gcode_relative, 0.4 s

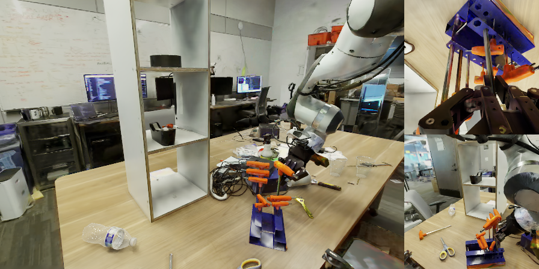R 463 -217 184, 16 60 -79, -98 19 -5, 9. Camera 80 429 587, 78 -55 -29, -58 -82 -1

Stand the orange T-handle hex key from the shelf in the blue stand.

G91 G1 X2.1 Y-5.8 Z-7.4 A3.0 B1.6 C0.0 S0.0
